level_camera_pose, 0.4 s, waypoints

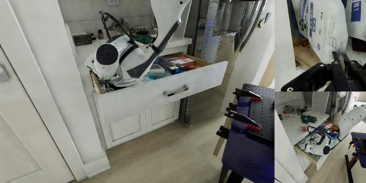R -199 315 682, -28 60 75, 20 80 -57, 9. Camera 194, -3 51 86, 100 6 0
R450579421472560575520580443009

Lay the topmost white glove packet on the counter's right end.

R451577421473556578518583447000
